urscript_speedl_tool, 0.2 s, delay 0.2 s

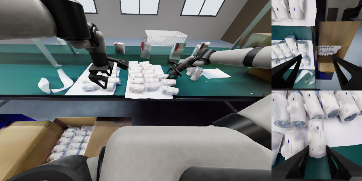R 256 357 496, -59 81 8, 13 -1 99, 49. L -137 237 293, -1 100 3, -1 3 -100, 89. Base. Camera 390, 1 72 69, 100 -2 0

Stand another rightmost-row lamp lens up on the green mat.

speedl(in_tool([0.039, 0.017, -0.061, -0.08, 0.00, -0.06]), a=5) # right
rq_move(239) # right
speedl(in_tool([0.000, 0.000, 0.000, 0.00, 0.00, 0.00]), a=5) # left
rq_move(2) # left
set_base([0.000, 0.000, 0.00])
